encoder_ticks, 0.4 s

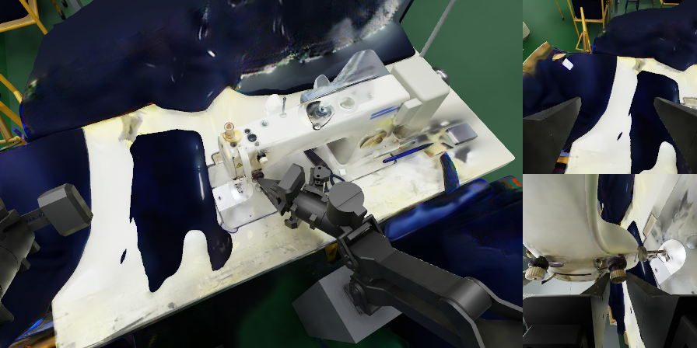R joints 5 56 2 43 -23 84, 281 -136 128, 87 47 -17, -13 -10 -99, 16. L joints 0 69 74 -45 0 0, 347 230 280, 76 0 -65, 0 -100 0, 86. Camera 45 -3 718, 40 -21 -89, -47 -88 0
2107,2682,2073,2540,1790,3009,16,2048,2832,2888,1531,2048,2049,86

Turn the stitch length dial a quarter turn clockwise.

2104,2687,2068,2547,1789,3008,32,2048,2832,2888,1531,2048,2049,86
